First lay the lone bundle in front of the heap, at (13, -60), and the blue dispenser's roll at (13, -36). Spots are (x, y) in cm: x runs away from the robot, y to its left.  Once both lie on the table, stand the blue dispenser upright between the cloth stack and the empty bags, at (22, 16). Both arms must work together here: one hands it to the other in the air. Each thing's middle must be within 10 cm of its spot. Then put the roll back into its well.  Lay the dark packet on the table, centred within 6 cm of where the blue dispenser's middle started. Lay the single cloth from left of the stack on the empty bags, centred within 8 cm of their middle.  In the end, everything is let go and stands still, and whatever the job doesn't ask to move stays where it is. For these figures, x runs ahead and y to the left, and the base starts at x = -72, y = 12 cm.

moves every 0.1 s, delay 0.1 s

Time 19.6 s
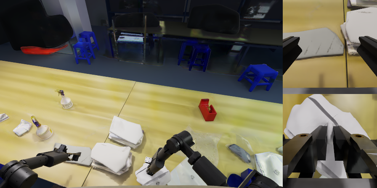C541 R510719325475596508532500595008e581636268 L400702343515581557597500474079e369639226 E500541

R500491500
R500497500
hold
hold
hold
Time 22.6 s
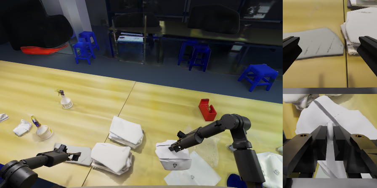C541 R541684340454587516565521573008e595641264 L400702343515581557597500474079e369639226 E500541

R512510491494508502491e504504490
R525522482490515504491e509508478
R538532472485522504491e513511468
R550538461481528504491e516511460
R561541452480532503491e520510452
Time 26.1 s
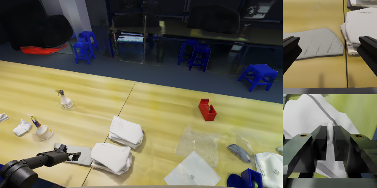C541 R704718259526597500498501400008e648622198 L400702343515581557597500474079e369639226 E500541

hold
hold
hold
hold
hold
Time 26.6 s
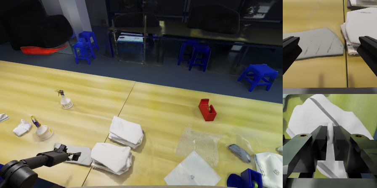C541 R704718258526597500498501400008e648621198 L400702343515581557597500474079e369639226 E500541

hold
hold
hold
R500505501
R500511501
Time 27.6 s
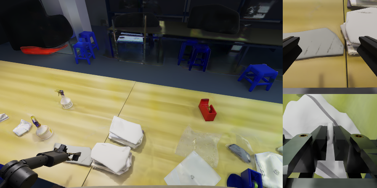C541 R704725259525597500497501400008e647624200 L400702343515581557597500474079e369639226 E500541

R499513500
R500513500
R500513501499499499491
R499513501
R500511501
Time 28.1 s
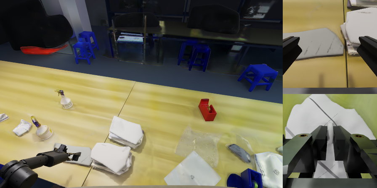C541 R704732259526597499498500400008e646626203 L400702343515581557597500474079e369639226 E500541

R500507500
R500504500
R500502500500500500521
R500500500500500500521
R500500500500500500519
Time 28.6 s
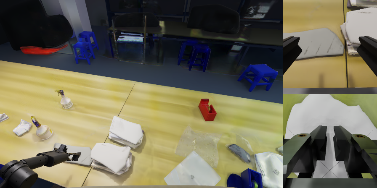C541 R704735259526597499498500400016e645627204 L400702343515581557597500474079e369639226 E500541

R500500500500500500506
hold
hold
hold
R500494500500500500540
R499488499500500500540
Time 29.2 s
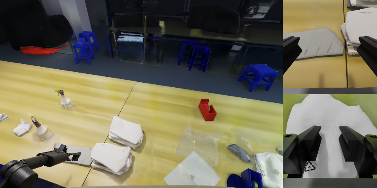C541 R704735259526596500498500400038e645627204 L400702343515581557597500474079e369639226 E500541

R500485500500500500539
R500486500500500500520
R501486500500500500509
R500486499
R500486500
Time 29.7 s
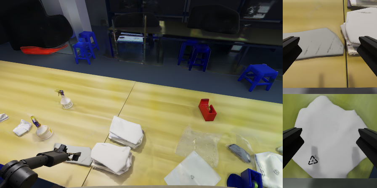C541 R704727259526597500499500400075e647625201 L400702343515581557597500474079e369639226 E500541

R500486500
R500491500
R500497499
hold
hold
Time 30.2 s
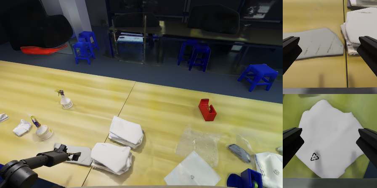C541 R704723259526597500499500400075e647624200 L400702343515581557597500474079e369639226 E500541

hold
R498499504501501501500e500500501
R492499511502503501500e500501504
R484499520504505502500e500503506
R476498529505507503500e500505509
R470496536506509504500e500506513
R465494541507510504500e500506514
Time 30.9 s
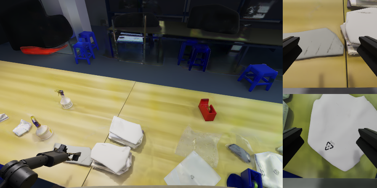C541 R695723269522597504488506401075e647625203 L400702343515581557597500474079e369639226 E500541

R462492542507510505500e500506515
R461490542507510505500e500506516
R461487541507511505500e500506516
R462486537507511505500e500505516
R465486533506510505500e500504515
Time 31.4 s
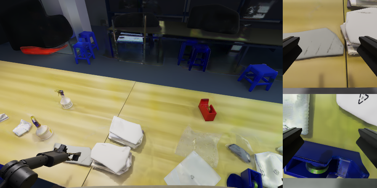C541 R672717293514598514464518409075e647629212 L400702343515581557597500474079e369639226 E500541

R469487528505508504500e500504515
R474488523504507503500e500503512
R481491516502505503500e500502510
R490494509501502502500e500501506
R496497504e500500501
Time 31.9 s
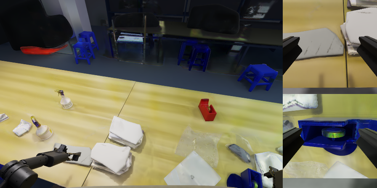C541 R660712304510598518452521415075e647630218 L400702343515581557597500474079e369639226 E500541

hold
hold
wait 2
R498506501
R497511502500499500500
R496512502
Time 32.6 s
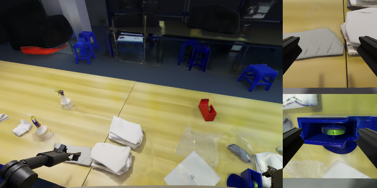C541 R659713304509598518452520414075e647631218 L400702343515581557597500474079e369639226 E500541

R496512502501499500500
R497510502
R497510502500499500500
R496511502500498500500
R496512502
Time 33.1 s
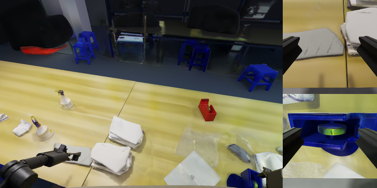C541 R657719305509598519454521414075e645632219 L400702343515581557597500474079e369639226 E500541

R496513502500498500500
R497509502
R499509502
R501512503
R501513503
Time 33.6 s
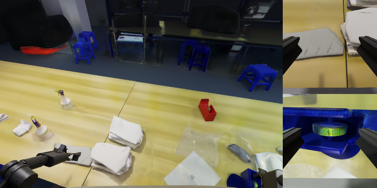C541 R656726306509598519456521413075e643634220 L400702343515581557597500474079e369639226 E500541

R501513503
R501513503
R501513503
R501511502
R500507502
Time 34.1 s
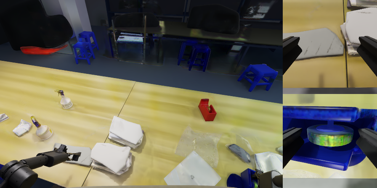C541 R657733308509598519456521413075e640635222 L400702343515581557597500474079e369639226 E500541

R500504502
R500502500
hold
R500500500500500500477
R500500500500500500477
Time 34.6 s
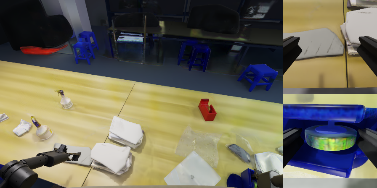C541 R657735308509598519456521413072e640636223 L400702343515581557597500474079e369639226 E500541

R500499500500500500483
R500499500500500500494
R500500500500500500494
R500500500500500500493
R500493500500500500504
R500487500
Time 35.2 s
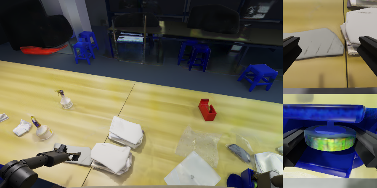C541 R656734308509598520456521413059e640635223 L400702343515581557597500474079e369639226 E500541

R501486500500500500490
R500486500
R500486500500500500504
R501486500
R501492500
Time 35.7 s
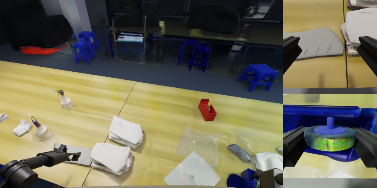C541 R657727308509598520456521413059e642634222 L400702343515581557597500474079e369639226 E500541

R500492499500500500490
R500488499
R500486500500500500504
R500486500
R500486500
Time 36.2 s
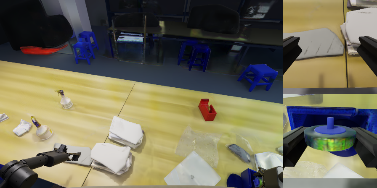C541 R657721308509598520456521413059e644633221 L400702343515581557597500474079e369639226 E500541

R501486500
R501486500500500499490
R500486500
R500491500500500500504
R500497500
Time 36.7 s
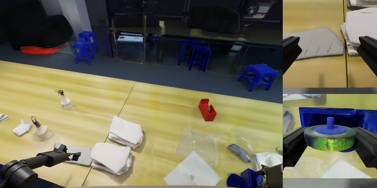C541 R657714308509598520456522413059e646631221 L400702343515581557597500474079e369639226 E500541

hold
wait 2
R499500498499498500490e502498500
R496500494498492500490e505495498
R492500488496485501504e509492496
R488500482494479501500e514488495
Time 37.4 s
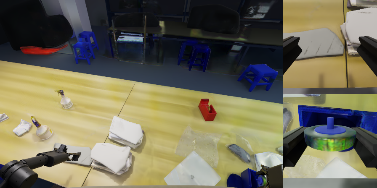C541 R655714306506598518467519407059e649629220 L400702343515581557597500474079e369639226 E500541

R484500477494473502500e517484494
R482499474493470503490e518482494
R481498470492469504490e519481496
R481497468493469505504e518480496
R482497468493471505500e517481497
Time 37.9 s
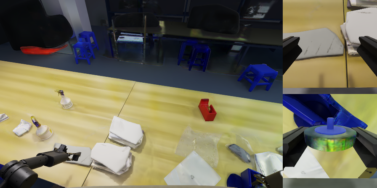C541 R646713293495600507517507402059e657622218 L400702343515581557597500474079e369639226 E500541

R483496469494473505500e515482499
R486496473495477505500e512485499
R490497479496484504490e509489500
R494497488498491503504e505493500
R498498496499496501500e502497501
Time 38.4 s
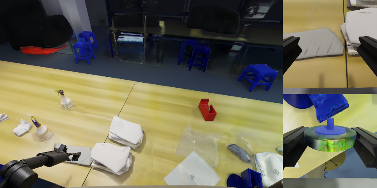C541 R639712279487599494556502417059e664614217 L400702343515581557597500474079e369639226 E500541

hold
R500500500500500500490
hold
R500500500500500500504
R501503499501498500500e499500498
